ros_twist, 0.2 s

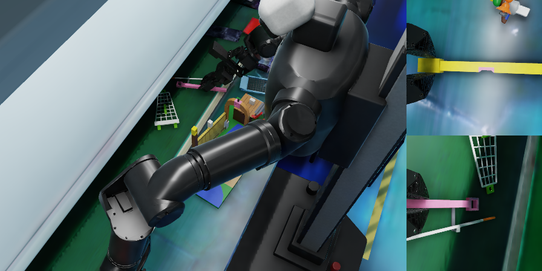R 441 -227 21, 65 22 -73, 31 -95 0, 12. L 233 580 16, 3 1 -100, -13 99 0, 20. Camera -68 731 1265, 26 -50 -83, -89 -46 0

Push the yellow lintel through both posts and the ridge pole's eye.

right_twist: {linear: {x: 0.014, y: 0.017, z: 0.145}, angular: {x: 0.02, y: 0.01, z: 0.01}}
right_gripper: {position: 0.000}
left_twist: {linear: {x: -0.009, y: -0.015, z: 0.140}, angular: {x: 0.10, y: 0.07, z: 0.19}}
left_gripper: {position: 0.009}
